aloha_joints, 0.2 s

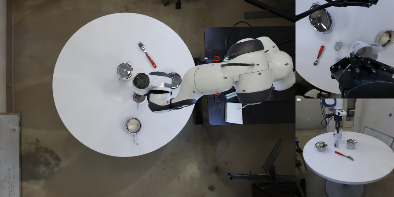R joints 30 29 -22 -120 18 147 23, 583 77 130, 2 1 -100, 47 88 1, 6. Camera 548 218 1430, 0 -7 -100, -100 2 0
[0.527, 0.502, -0.392, -2.092, 0.319, 2.559, 0.410, 0.07]

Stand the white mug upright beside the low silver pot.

[0.567, 0.331, -0.474, -2.207, 0.223, 2.495, 0.449, 0.00]
